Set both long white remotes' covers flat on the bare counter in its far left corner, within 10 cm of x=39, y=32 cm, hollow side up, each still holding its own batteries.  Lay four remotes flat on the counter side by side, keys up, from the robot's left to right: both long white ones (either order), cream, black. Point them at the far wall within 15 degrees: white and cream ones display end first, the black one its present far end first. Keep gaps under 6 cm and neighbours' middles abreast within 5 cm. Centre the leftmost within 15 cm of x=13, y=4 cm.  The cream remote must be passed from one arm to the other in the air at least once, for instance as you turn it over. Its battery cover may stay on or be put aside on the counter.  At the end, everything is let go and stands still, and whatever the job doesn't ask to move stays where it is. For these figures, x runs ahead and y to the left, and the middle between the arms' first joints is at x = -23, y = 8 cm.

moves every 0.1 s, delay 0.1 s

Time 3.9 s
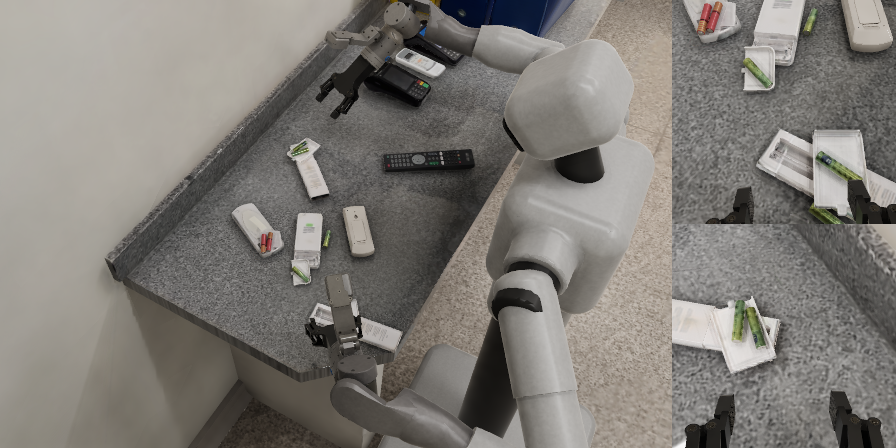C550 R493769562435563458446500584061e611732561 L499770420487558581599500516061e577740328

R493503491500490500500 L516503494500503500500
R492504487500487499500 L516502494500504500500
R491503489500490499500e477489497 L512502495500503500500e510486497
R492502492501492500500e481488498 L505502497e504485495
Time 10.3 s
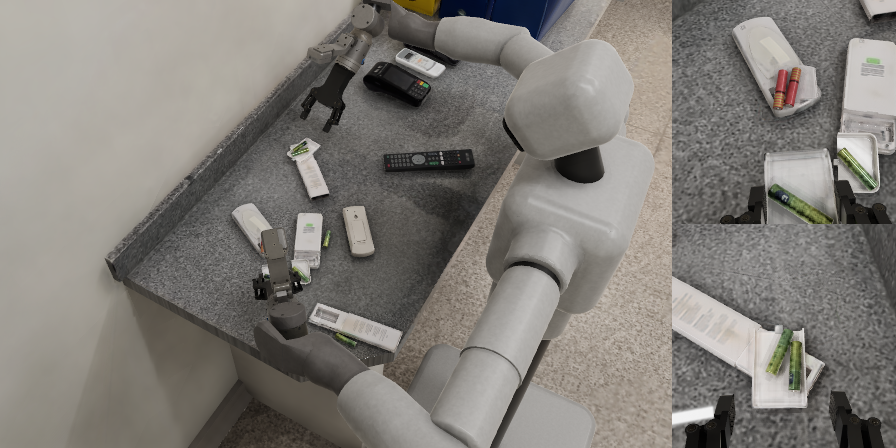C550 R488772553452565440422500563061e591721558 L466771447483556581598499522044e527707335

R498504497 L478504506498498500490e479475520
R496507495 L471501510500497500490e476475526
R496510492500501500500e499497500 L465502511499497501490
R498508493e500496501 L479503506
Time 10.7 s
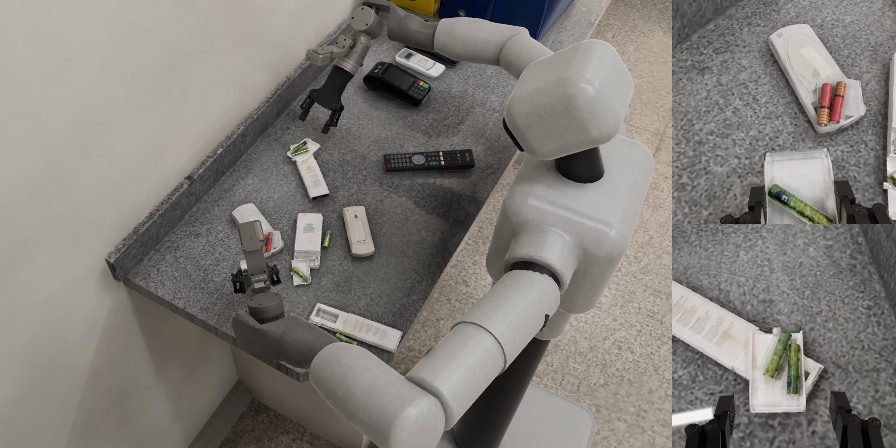C550 R486774551451564441423500564061e590721557 L455772450480557580597499525044e518698345

R497513492 L479507507
R490517487 L473511510500498500490
R491519485499501500500 L475510509e484508516
R494515489 L483514506499498500490e489515510
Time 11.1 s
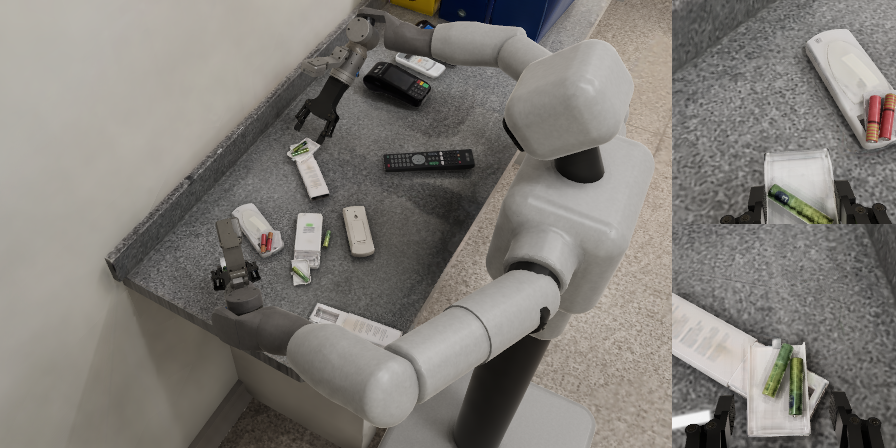C550 R483779548450564442424499565061e589722556 L446775454478558579596500527044e512696353

R496512491 L487516505
R496510491 L490517504
R497507494 L493511503
R498504497 L497509502e497511501
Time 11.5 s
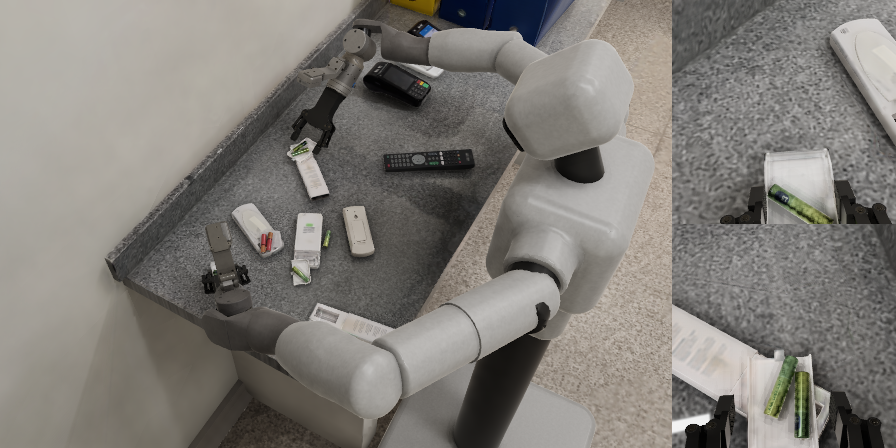C550 R481782545450564442424500565061e588723555 L442781455477558578596500529044e508700356

R499503498 L499509502e499512499
R499504497e497495499 L499509500
R499504497e497495499 L498508500
R500503499 L498506501
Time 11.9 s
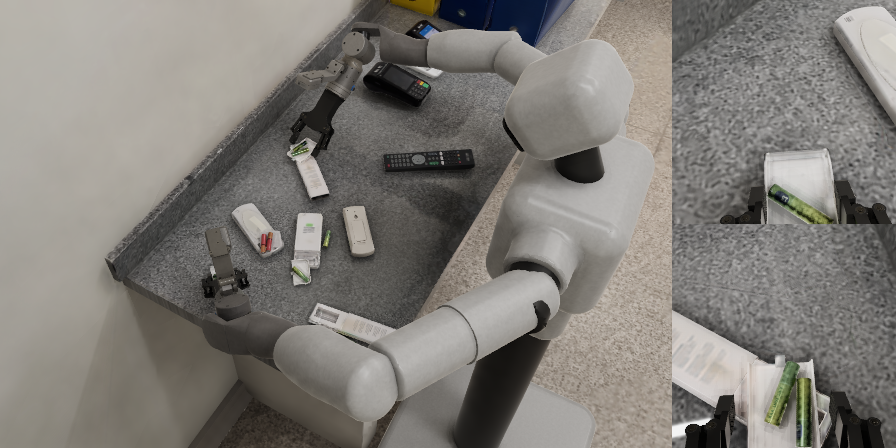C550 R481784545450564441424500565061e587723555 L442785455477558578596500528044e507703357

L499505502
L499505501
L500505501
L500503501
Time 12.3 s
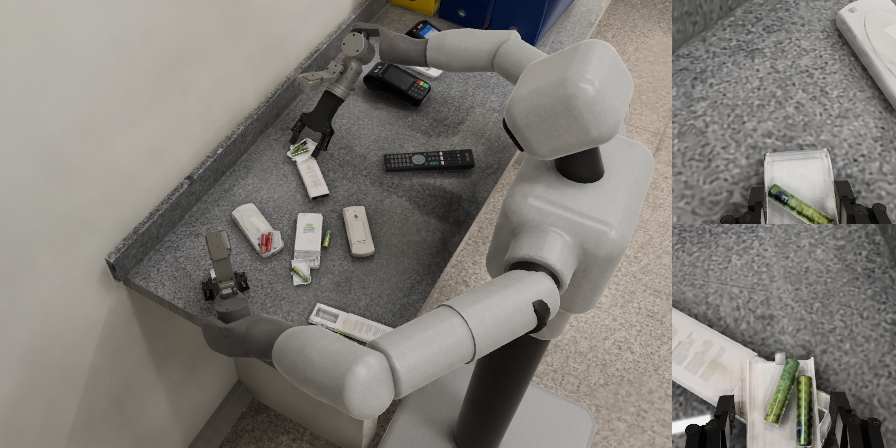C550 R481784545450564442424500565061e587723555 L442787455477558578596500528044e507704358

hold
hold
hold
hold
R500500500500500500476 L499499501501499500515
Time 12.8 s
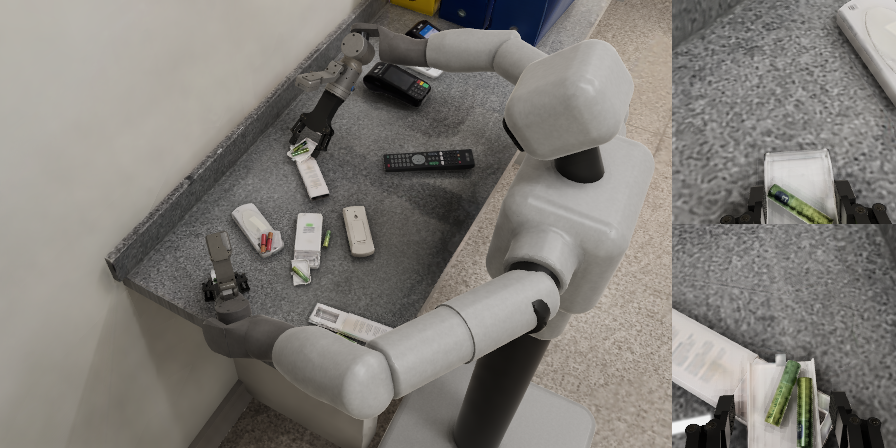C550 R481784544450564442424500565061e587723555 L442788455477558578596500528044e507704358

R500501500500500500476 L499499501501499500515
R500500500500500500485 L501500500500500500511
R500500500500500500493
R500501500500500500493
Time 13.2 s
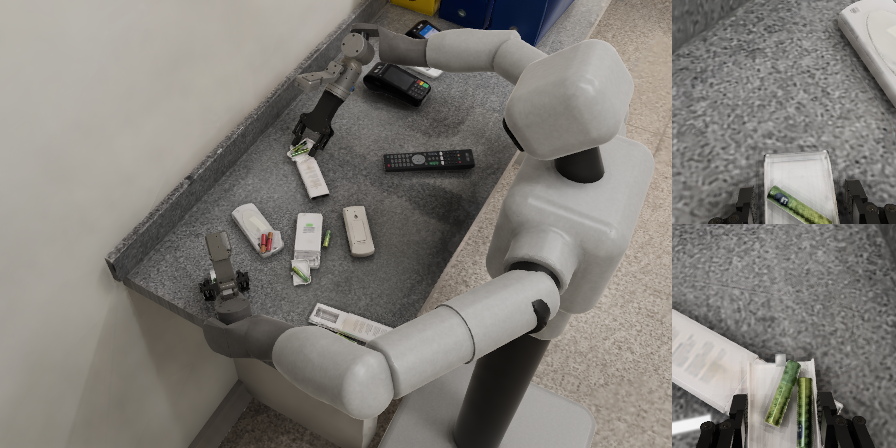C550 R481784544450564442424500565044e587722555 L442788456477557578596500529058e507704358

R500501500500500500493
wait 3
R500496500 L500492500
R500491500 L500484500
R497482497 L502474500500503501500
R494477493500502500490 L505469499499505502500
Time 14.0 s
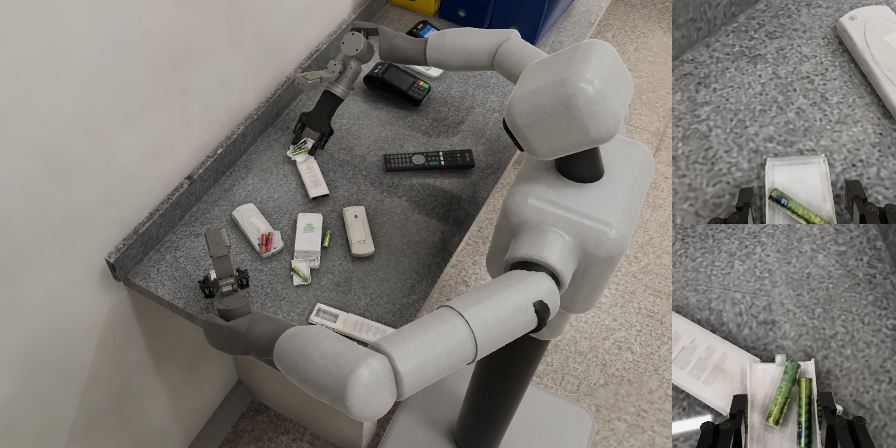C550 R480781544450564442424500565044e587721555 L442782455478558578596500527058e508702356

R488476484500504500490 L509477497497509504505
R484478477500506501504 L513488495496513506505
R488484481500503501500 L509496496497509504500e504504494
R488491480500503500490 L508497497498508503500e503506494
